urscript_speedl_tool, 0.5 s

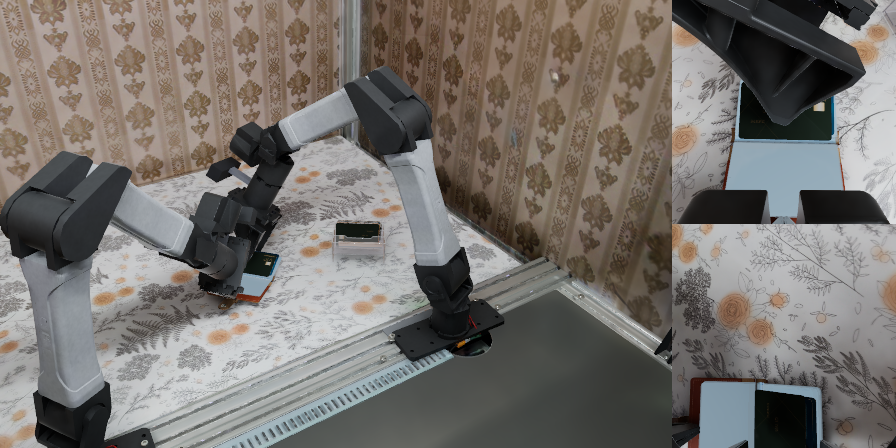R -159 723 1005, -49 86 -14, 25 30 92, 56. L -188 748 898, 16 73 67, 97 0 -24, 0. Camera 762, 0 55 84, 100 0 0

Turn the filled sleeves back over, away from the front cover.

speedl(in_tool([-0.001, 0.001, -0.001, 0.00, 0.00, 0.00]), a=5) # right
rq_move(64) # right
speedl(in_tool([0.000, 0.000, 0.000, 0.00, 0.00, 0.00]), a=5) # left
rq_move(255) # left
